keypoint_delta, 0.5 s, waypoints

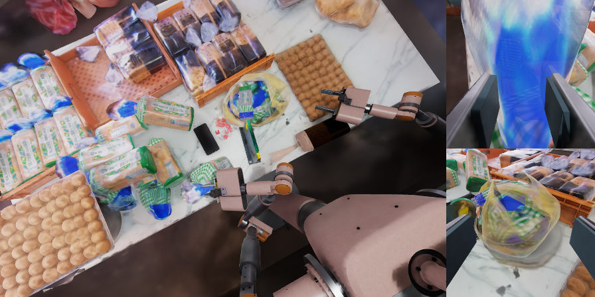R 421 780 321, -87 34 36, 38 -1 93, 69. L -70 733 -56, -87 48 -7, -16 -15 97, 26. Camera 1048, 0 99 14, 100 0 0

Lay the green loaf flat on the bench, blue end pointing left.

R500500500502500504498500496 L304542439595601464619590480
